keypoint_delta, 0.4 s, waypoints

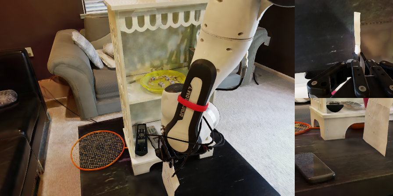R 71 620 544, -1 100 5, -99 0 -15, 9. Camera 798, -2 51 86, 100 4 0

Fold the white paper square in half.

R494504500490499498507499501
